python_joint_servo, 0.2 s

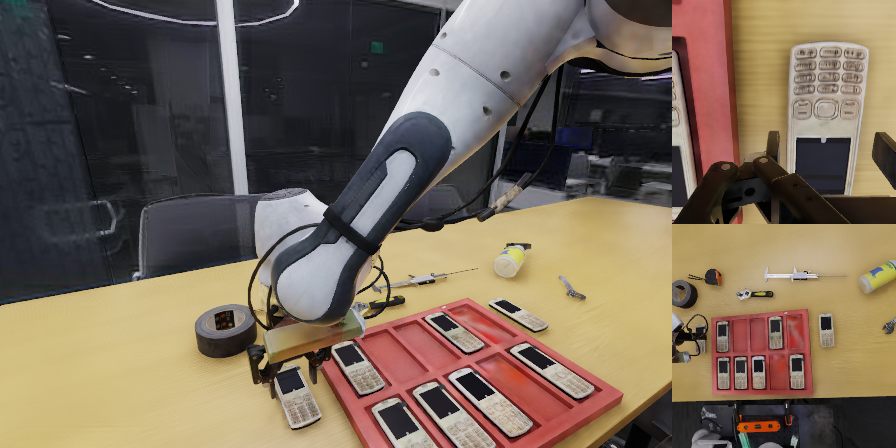R joints 21 34 12 -114 -16 147 43, 509 334 25, 0 0 -100, 0 100 0, 67. Camera 67 458 473, 86 -40 -31, -42 -91 0
arm.servo_j([0.366, 0.588, 0.205, -1.988, -0.272, 2.562, 0.759])
arm.gripper.move(0.067)

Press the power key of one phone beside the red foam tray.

arm.servo_j([0.341, 0.513, 0.221, -2.075, -0.255, 2.572, 0.740])
arm.gripper.move(0.028)
